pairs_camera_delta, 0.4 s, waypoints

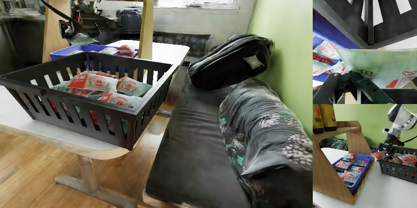R -316 -251 658, -44 44 78, -77 26 -58, 71. Camera 323, 4 -86 -51

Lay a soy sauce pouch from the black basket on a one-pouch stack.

position x=-81 y=-71 z=+114 rotation rx=+0.4 ry=+29.4 rz=+16.5 grip=-40
